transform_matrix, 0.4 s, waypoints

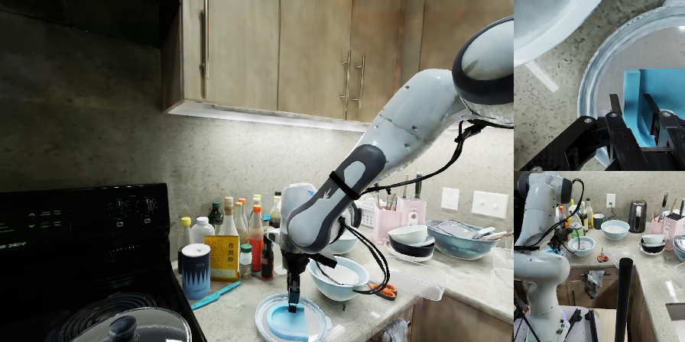R 611 100 20, 0 0 -100, -84 55 0, 26. Camera 135 470 459, 88 -46 -10, -46 -89 2
matrix: -0.549 -0.836 0.001 0.611 -0.836 0.549 0.003 0.100 -0.003 0.001 -1.000 0.020; gripper: 0.026

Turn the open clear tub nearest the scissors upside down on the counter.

matrix: -0.549 -0.836 -0.003 0.609 -0.836 0.549 -0.001 0.100 0.002 0.003 -1.000 0.160; gripper: 0.035
